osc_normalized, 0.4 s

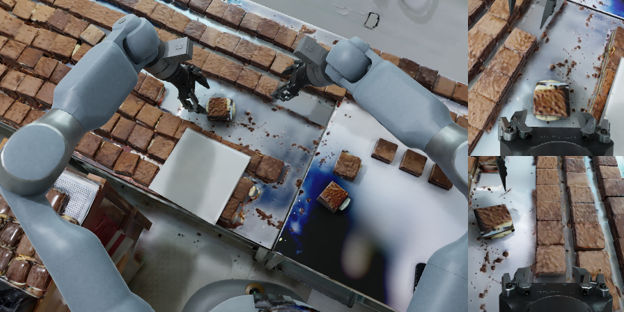R 667 0 62, 24 44 -86, 92 -38 7, 68. L 603 186 60, 1 -45 -89, -100 -6 2, 77. Camera 110 66 1070, 32 3 -95, 9 -100 0

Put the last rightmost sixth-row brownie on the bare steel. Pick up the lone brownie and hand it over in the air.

[0.040, 0.061, -0.118, -0.003, -0.015, 0.013, -0.34, -0.001, -0.058, -0.127, -0.003, -0.027, -0.010, -0.52]
